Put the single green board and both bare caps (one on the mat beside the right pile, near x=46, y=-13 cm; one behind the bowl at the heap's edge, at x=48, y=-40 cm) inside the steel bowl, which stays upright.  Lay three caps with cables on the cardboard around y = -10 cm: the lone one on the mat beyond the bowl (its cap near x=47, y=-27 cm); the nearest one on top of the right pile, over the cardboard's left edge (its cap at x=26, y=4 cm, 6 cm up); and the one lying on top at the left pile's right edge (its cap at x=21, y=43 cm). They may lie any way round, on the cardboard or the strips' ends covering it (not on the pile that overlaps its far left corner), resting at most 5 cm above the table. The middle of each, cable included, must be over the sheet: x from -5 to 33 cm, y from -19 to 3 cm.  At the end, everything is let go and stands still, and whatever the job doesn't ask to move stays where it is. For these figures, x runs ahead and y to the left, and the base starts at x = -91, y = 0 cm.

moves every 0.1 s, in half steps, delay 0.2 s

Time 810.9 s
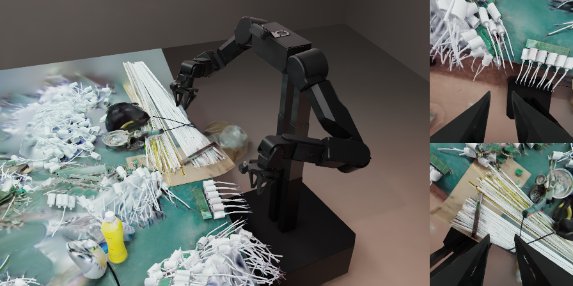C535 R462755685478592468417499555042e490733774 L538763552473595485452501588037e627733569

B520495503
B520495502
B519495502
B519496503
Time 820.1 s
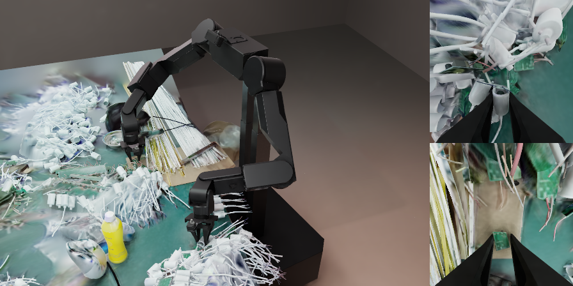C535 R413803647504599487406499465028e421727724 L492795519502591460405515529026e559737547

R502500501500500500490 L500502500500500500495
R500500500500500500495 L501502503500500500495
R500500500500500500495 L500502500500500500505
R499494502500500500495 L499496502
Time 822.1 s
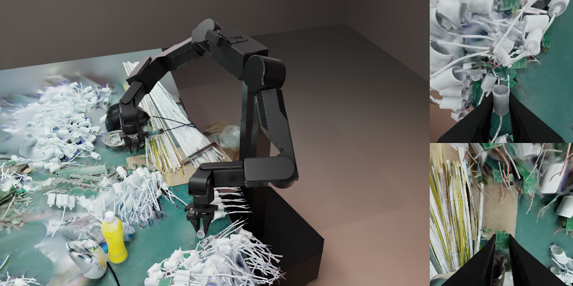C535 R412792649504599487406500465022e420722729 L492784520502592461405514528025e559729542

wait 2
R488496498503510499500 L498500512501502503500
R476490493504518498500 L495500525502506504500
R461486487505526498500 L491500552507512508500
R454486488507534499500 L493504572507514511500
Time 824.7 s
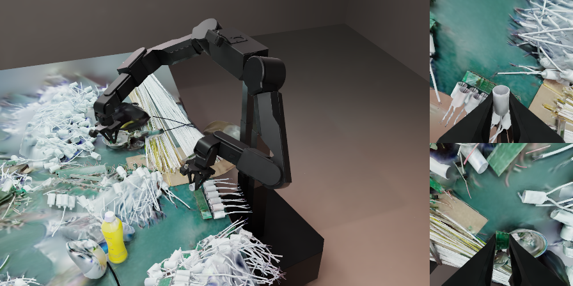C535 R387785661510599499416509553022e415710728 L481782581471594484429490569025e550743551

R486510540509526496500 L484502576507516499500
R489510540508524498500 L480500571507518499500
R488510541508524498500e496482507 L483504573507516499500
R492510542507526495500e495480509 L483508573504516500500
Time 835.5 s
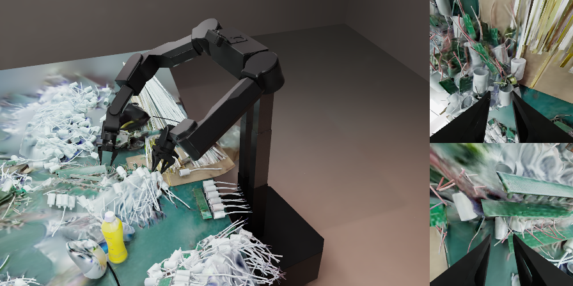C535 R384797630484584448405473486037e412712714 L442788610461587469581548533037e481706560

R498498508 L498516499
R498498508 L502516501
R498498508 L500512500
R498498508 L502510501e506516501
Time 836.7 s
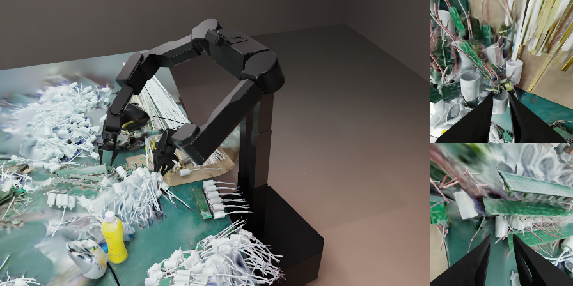C535 R384797631483583448405472485037e413712716 L443792609463588469582547534027e483710560

L501496498500498500495
L502490501499500502505
L508476507
L512466511
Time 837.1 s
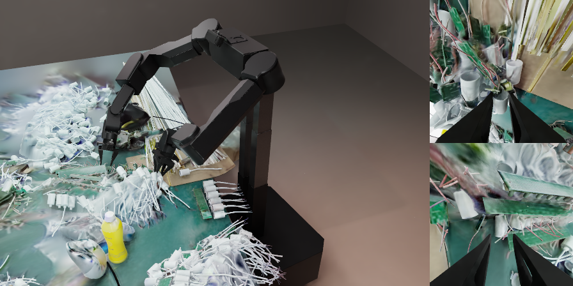C535 R384797631483583448405472485037e413712716 L443792609463588469582547534026e483710560

L510468515
L511470518
L510472515
L512476516
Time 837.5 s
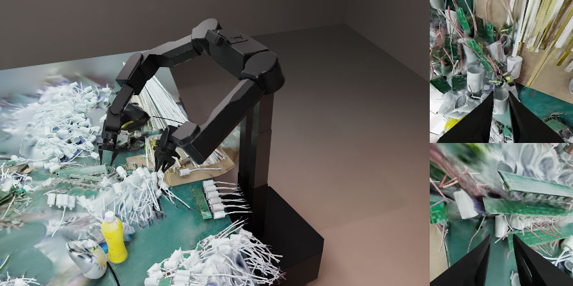C535 R384797631483583448405472485037e413712716 L444788609463587468581547535025e483709559

L510480515
L511480513
L509480512
L509478512e489482503
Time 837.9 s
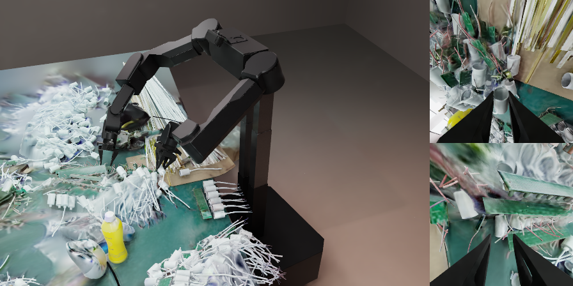C535 R384797631483583448405472485037e413712716 L445784611463587467581548534025e483707559

L509484512e488482505
L507488511
L511500513
L511500513
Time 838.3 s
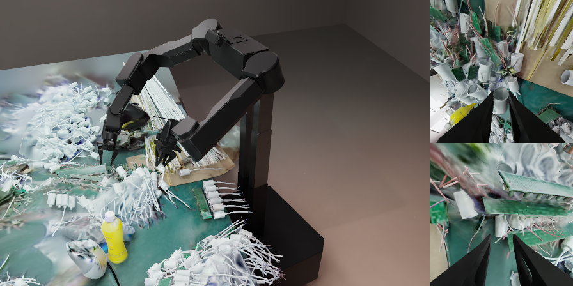C535 R384797631483583448405472485037e413712716 L445781610462586467580549536025e482704558

L511500513
L511500513
L507500511
L504500509
L503502506
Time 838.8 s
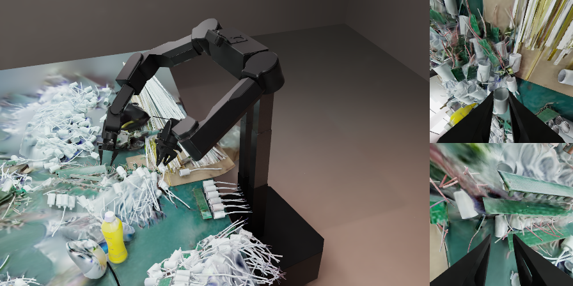C535 R384797631483583448405472485037e413712716 L446781611462587468580548535025e482704558

L501502505
hold
hold
hold
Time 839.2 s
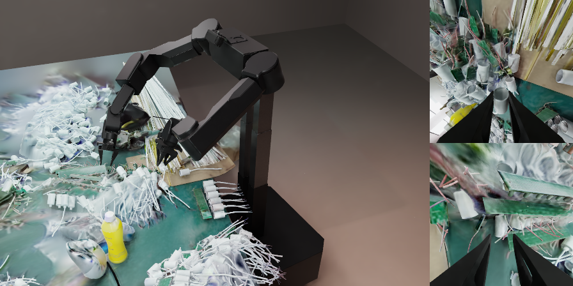C535 R384797631483583448405472485037e413712716 L446781612462587468580548535025e482704558

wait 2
R500506496498500499500
R501510494
R500516493
R500522491
R503520490
R506520490
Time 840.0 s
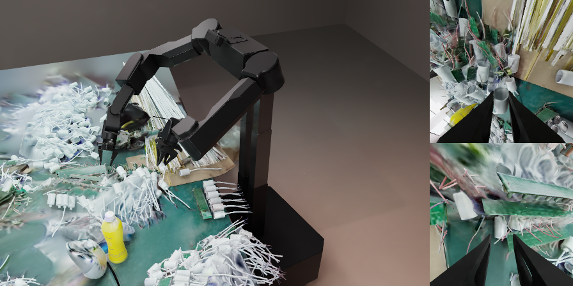C535 R383797630483583446405471486037e413712716 L446781612462587468581548535025e482704559

R504522489 Le493492505
R501522489 Le493492505
R506522490 L497496501
R507520492 L497496498
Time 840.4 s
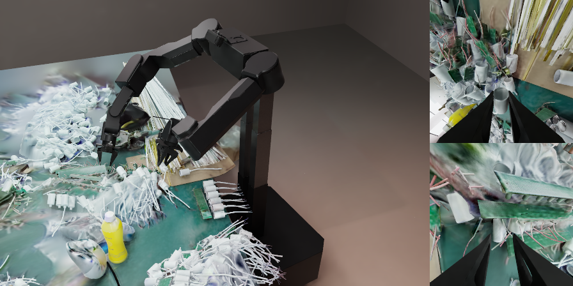C535 R383798629483582446405471486037e413713714 L447781612463587468581547535025e481704559

R506520494 L497498498
R506518494 L498498496
R507514495
R509514496
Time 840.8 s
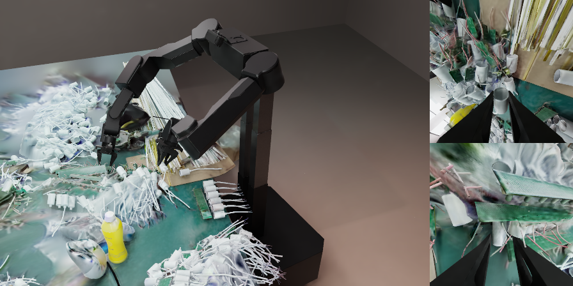C535 R382799628483582446405471486037e413714712 L447781612462587468581548534025e481704559

R509514496
R509514496
R506510497
R501504498
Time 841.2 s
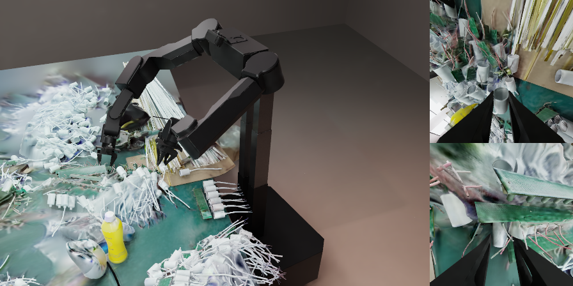C535 R383800628483583446405471486037e413714712 L446781612462587468581548534025e481703559

hold
hold
hold
hold
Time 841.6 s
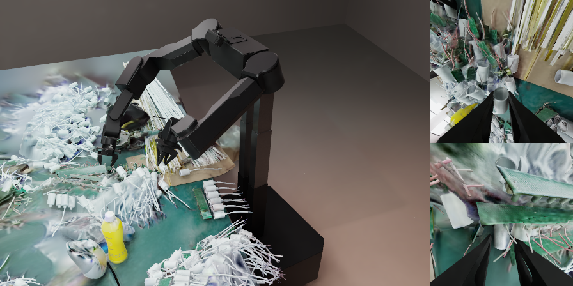C535 R383801628483583447405472486037e413715711 L446781612462587469581548534025e481703559

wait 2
R500500500501502498495
R499500502501502498495
R501496503498502499490
R502492504498502499490
R504486509501500498490
R507480516501500498490
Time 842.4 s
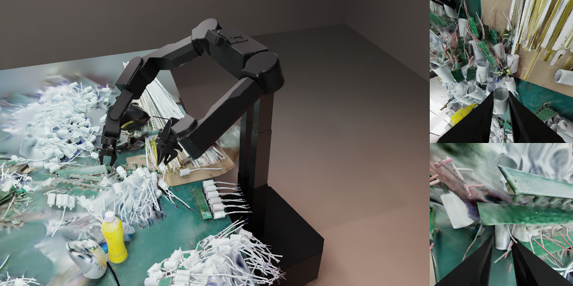C535 R383801628483583447405472486027e413715711 L446781612462587469581548534025e481703559

R506468522498500499495
R507464525497502501495
R502466517497502501495
R505468507496500500505
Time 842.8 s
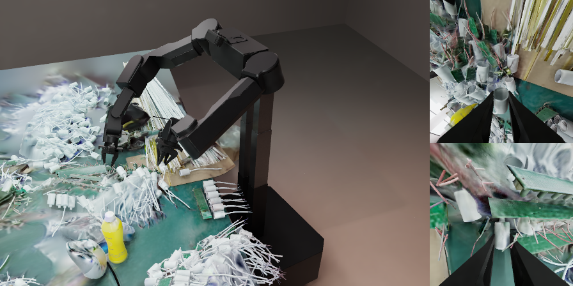C535 R386800630485584448405474485024e413714714 L446781612462587469581548534025e481703559

R501468505
R498468508
R494470510
R494470510
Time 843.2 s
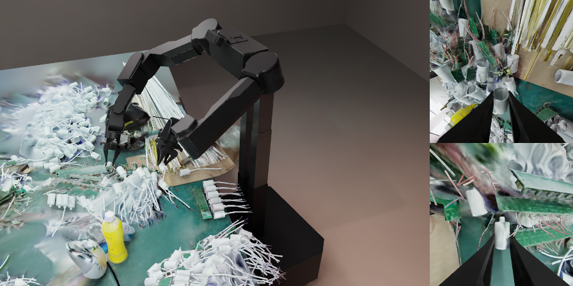C535 R388797633485584448405474485024e413712719 L446781612462587469581548534025e481703559

R495468509
R493470508
R492474502
R490480501
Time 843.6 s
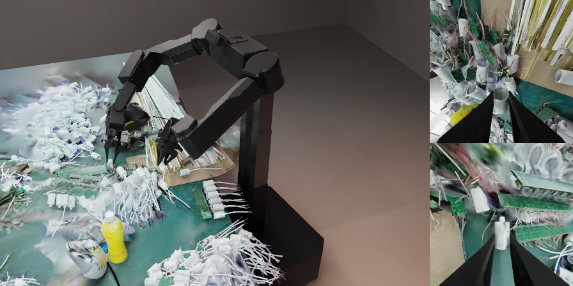C535 R388795634485584448405474485024e413711721 L446781612462587469581548534025e481703559

R492482502
R490482501
R490482501
R492488502
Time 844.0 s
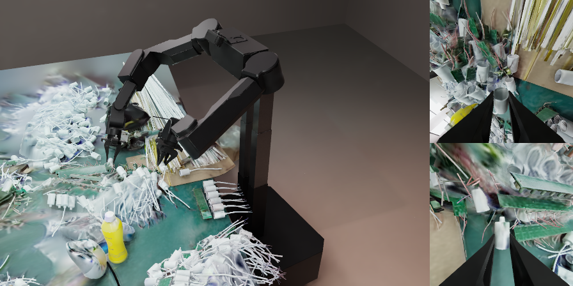C535 R388793635485584448405473485024e413710722 L446781612462587469581548534025e481703559

R497494501
hold
hold
hold
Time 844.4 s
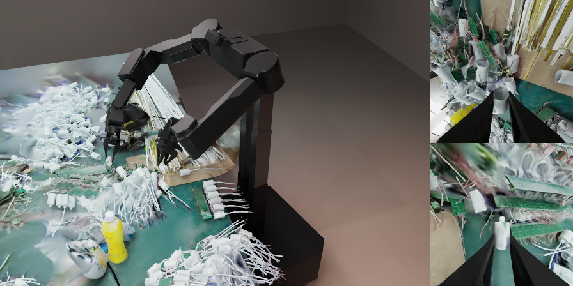C535 R387792635484583447405473486024e413710723 L446781612462587469581548534025e481703559

hold
R489496496503510495500 L500502504
R480490491503520490500 L500502507501498498500
R473484487503526490500 L502502513
R475488488505530487500 L500502521501500498500
R485492498503528486500 L500502528502500497500
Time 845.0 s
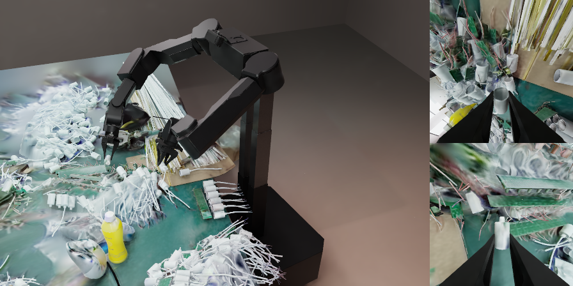C535 R385790635483585451402478496024e413709723 L447781612463587468581547535025e480703560

R490494510503530486500 L501502531503498495500
R498500529506530485500 L501502535
R508506542507530483500 L501504539505498496500e478504531
R513510549505530482500 L501508542504498493500e473502535
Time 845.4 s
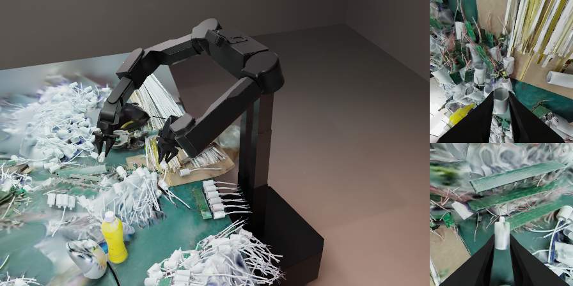C535 R381787636481588457402487516024e413710722 L447780615465588468582545535025e479703561

R513508546505528482500 L495502541502500497500
R510504543505530482500 L496502539500496496500
R508504542504530484500e515516530 L499504538503496495500
R512504544504528484500e515518530 L498504547505496496500e473498542
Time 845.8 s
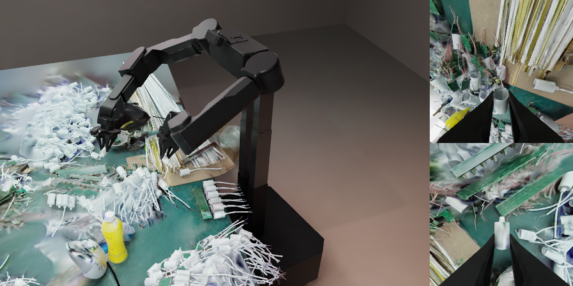C535 R381786645483592465408498538024e414710728 L448781623469591471583540538025e475704567

R514506545505530482500 L502506545504496493500e471494546
R510504543507530483500 L496502546500502496500
R508502539504530484500 L493500537502496497500
R510504543504530484500 L496504539503494495500
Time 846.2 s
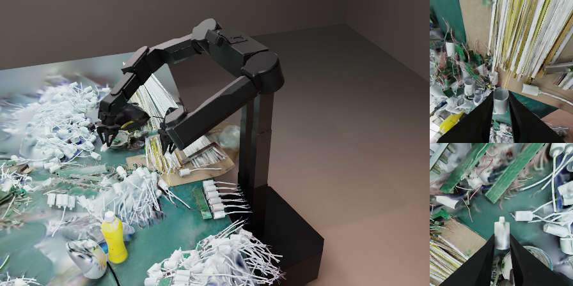C535 R382785655487596474422507562024e417712734 L450781632475593472584535541025e470704575

R510506547507530483500 L498504545503496495500e477494544
R508506546507530483500 L502506549504496493500e476492551
R507504543504530484500 L496500544501500498500
R507504543505530482500 L494502535502496497500
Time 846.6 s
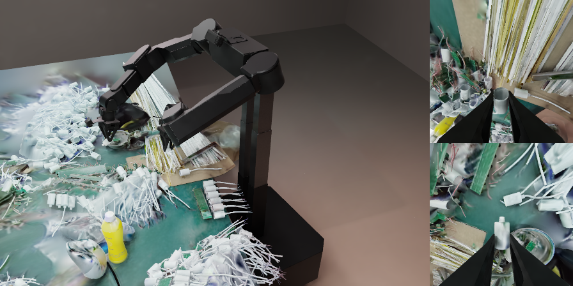C535 R382784664493598480440512579024e419711739 L451781640481595474585529545025e467704581

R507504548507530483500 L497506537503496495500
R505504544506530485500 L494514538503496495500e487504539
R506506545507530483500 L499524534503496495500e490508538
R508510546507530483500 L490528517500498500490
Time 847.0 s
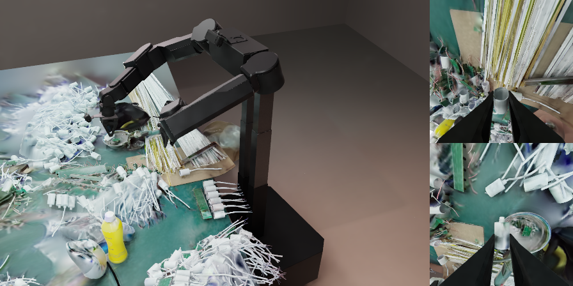C535 R383783672501599484462515591024e420711742 L451781647484596475585526546023e464704588

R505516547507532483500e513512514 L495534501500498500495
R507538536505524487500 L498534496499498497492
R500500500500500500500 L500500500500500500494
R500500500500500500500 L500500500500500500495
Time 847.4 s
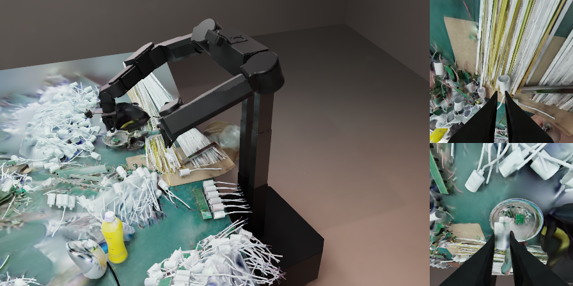C535 R384782679508599486481515597024e421711744 L449785650485596476585525547013e463705592

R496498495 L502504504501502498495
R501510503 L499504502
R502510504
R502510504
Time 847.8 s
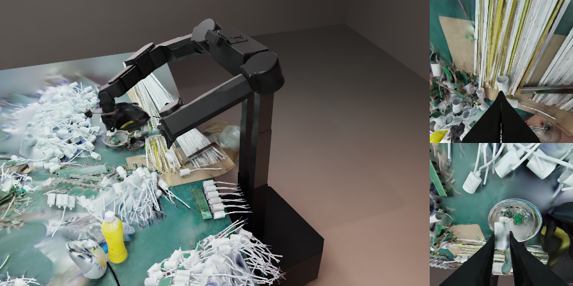C535 R384783680509599485484516597024e422711745 L450786650486596476585524546000e463706592

R502512504 L502504501503498499539
R502514504 L501504498504494498539
R505518503502502497500 L503504495508490493530
R505522503 L502504492512486491510
R505526503502506497500 L501506487509486492500
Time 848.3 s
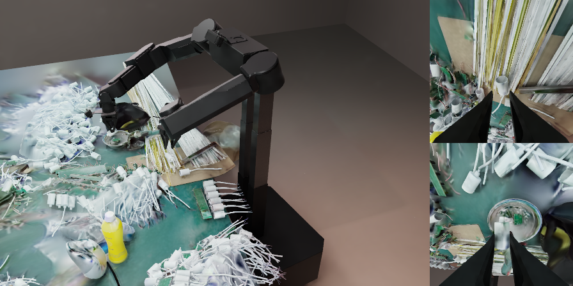C535 R384783680509599485484516598024e422712745 L451786651487597478585522547033e463706592

R509532500503506495500 L500506491508488493500e504500484
R508534493503504495500 L500508496506492497500e502498492
R508534493503504495500 L494506490500496500500
R511536497 L494512487
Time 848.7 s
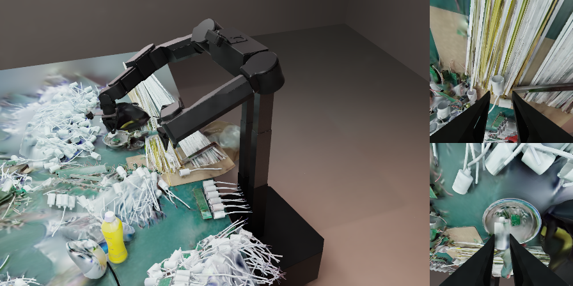C535 R384787682510599487488514598024e422713745 L452787650495599484583513555038e465707588

R509538500 L492520486
R510536499 L494526487
R509532496 L498530487
R510530494 L502530488
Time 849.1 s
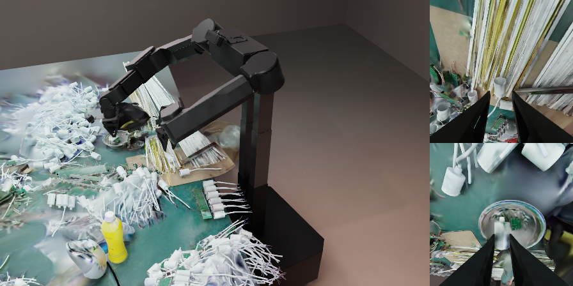C535 R385792682511599488490513599024e422715743 L450788650495599485582513556038e465707588

R509528496 L501528487
R509524496 L498526487
R507520495 L498524487
R508518493 L499520490
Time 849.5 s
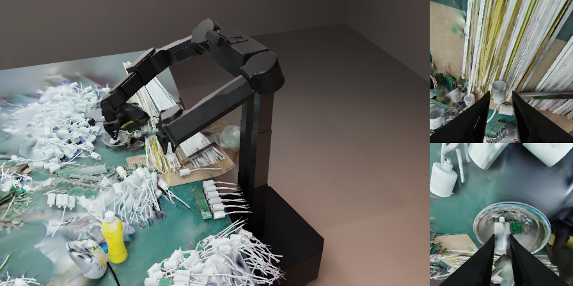C535 R385795683511599488490513599024e423717742 L451792649496599485582512556038e466710588

R507516492 L499516490
R507514492 L499512490e510520490
R506510494 L498510492e511520488
R506510494499500497517 L501510494501496498495
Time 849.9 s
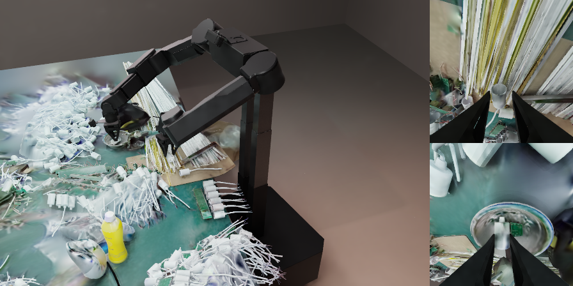C535 R386797683511599488490513599024e423718742 L451794649496599485582512556038e466711589

R506510494499500497517 L496504495502498501495
R505508496500500500511 L494502494501498503490
R502504497 L495504493499498502490
L499504497500498500490
